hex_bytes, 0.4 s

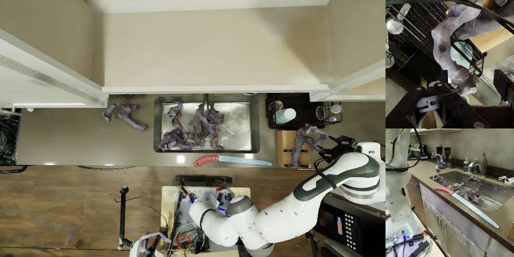R 586 843 12, -7 89 45, -70 28 -66, 60. Camera 1150, -6 99 10, 100 6 0

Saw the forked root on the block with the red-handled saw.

8077FF80280080080050B
